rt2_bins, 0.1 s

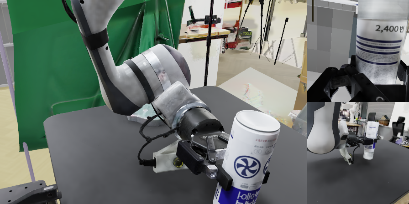R 458 22 162, -2 -100 -2, 99 -2 -10, 61. Camera 220 -231 442, 31 84 -43, 94 -35 0

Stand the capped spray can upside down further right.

0 128 128 122 127 129 128 192
